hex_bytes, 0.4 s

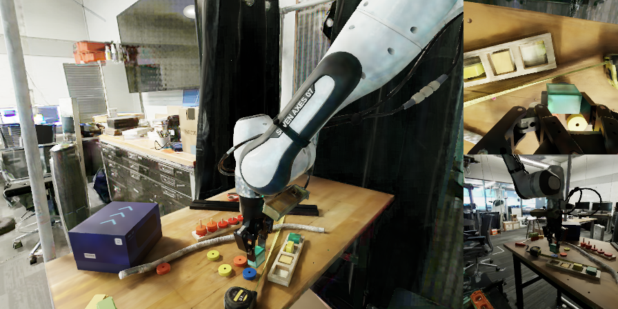R 46 398 543, 3 100 0, -66 2 -75, 37. Camera 471, -1 25 97, 100 5 0

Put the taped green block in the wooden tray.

91972B84F8047FD6D1FE6
